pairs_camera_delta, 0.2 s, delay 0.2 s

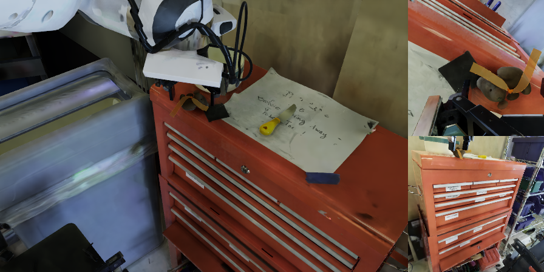R -25 -77 810, 1 62 78, -98 -15 13, 83. Camera 532, 0 -72 -70

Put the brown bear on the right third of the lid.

position x=-2 y=+5 z=+4 rotation rx=+0.5 ry=+0.4 rz=-0.6 grip=+1
